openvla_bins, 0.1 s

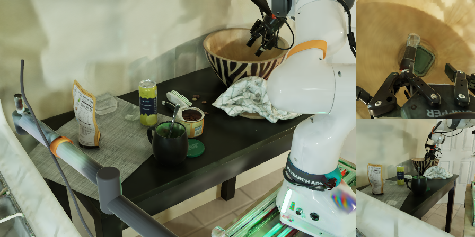R 281 -259 1766, -53 77 37, -31 -58 75, 71. Camera 855, 0 -84 -54

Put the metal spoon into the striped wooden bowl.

119 127 110 131 127 121 202
